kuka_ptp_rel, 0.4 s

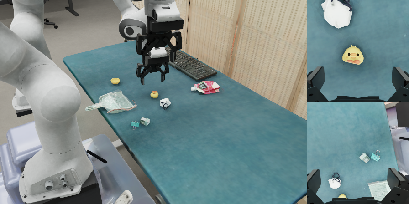R joints 12 -34 -2 -150 -1 116 66, 354 -192 308, 0 0 -100, -98 18 0, 85. L joints -10 13 -14 -138 6 151 25, 447 41 85, -1 0 -100, -99 16 1, 85. Camera -1 -862 677, 37 73 -57, 89 -45 0

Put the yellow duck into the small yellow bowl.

R: GRIP(85.0)
L: PTP_REL {A1 -1.09, A2 3.41, A3 1.30, A4 0.57, A5 1.63, A6 2.81, A7 -1.30}
